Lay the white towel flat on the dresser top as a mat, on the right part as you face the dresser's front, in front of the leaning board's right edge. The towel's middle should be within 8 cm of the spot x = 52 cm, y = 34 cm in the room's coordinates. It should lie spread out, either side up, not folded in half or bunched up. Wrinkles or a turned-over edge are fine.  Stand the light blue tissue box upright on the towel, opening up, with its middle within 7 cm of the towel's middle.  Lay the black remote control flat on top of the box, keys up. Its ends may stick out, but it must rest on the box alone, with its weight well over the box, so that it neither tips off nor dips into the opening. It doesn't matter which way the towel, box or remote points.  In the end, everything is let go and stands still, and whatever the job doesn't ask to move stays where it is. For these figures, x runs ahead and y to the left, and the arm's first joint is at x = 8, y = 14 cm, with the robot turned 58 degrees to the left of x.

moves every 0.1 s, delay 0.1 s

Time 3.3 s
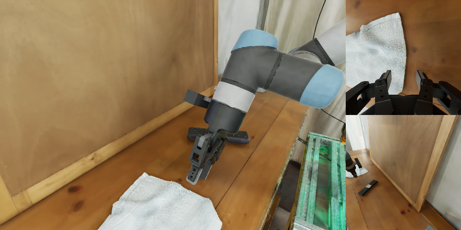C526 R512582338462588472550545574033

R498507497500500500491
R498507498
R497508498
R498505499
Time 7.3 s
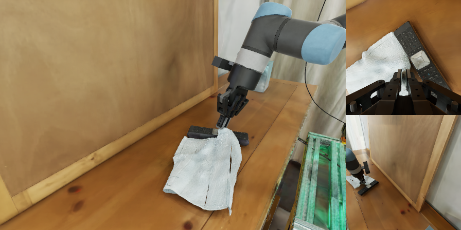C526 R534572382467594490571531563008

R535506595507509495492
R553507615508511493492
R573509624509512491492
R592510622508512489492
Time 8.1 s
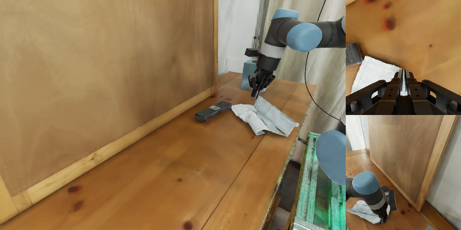C526 R592579457490599512590504544001

R557506529500505495500
R526503512500502498500
R507501504
hold
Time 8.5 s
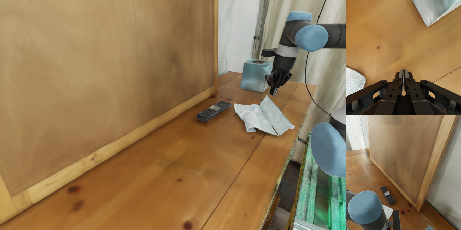C526 R607580464494599513592500540001

hold
hold
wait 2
R496499500499496501499
R491497499498491501499
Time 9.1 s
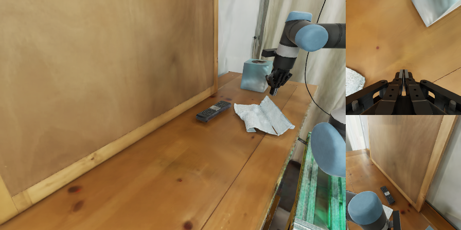C526 R606580464494599512591500541001

R487495499498487502514
R486495498498487502500
R485495499498486502507
R485495499497486502495
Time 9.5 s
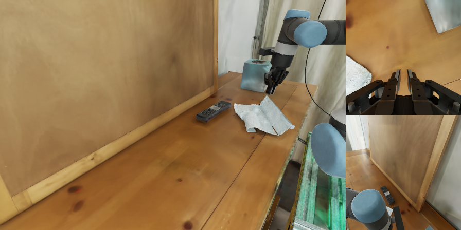C526 R603578464491599509584503553014

R485495499497486502500
R485495498498486502500
R485495498498486502506
R485495498498485502506
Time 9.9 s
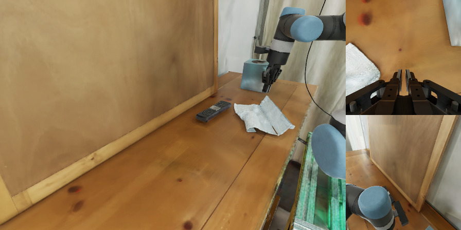C526 R598577464487599504573507567008

R486496497497485502510
R486497497497485502505
R490498497498489502500
R490498497498489502500
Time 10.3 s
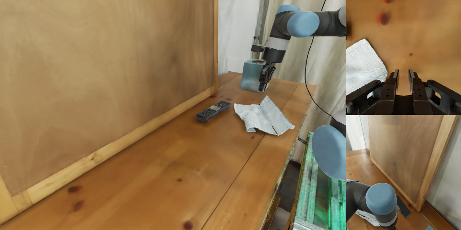C526 R593575463484599497558511580018

R491498496498489502500
R490498496498488501500
R494499497499493501500
R494500497499493501505
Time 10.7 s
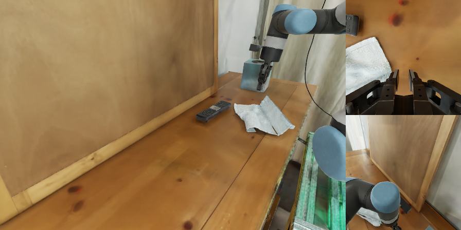C526 R590574462483598493547514587018

R495500496499493501505
R494500495498491501505
R494500495499492501500
R495500497499493501500
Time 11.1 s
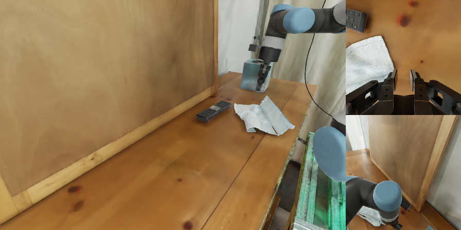C526 R589574461483598491540516590023

R496500497499494501500
R496500496499494501500
R496501496499494501500
R496501496499494501500
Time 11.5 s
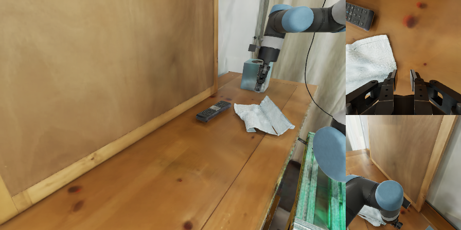C526 R588574460483598488533517593023

R497501496499495501500
R497500496499495501500
R497500497499496501500
R496500497499496501500
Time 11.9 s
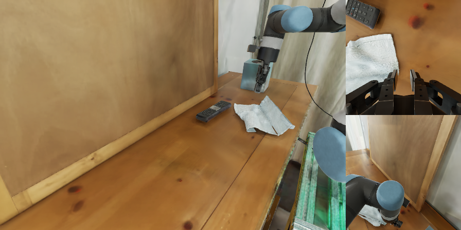C526 R587575458482597486526518595023

R496501497499496500500
R497501497499496500500
R497501497499496500500
R497500498500496501500
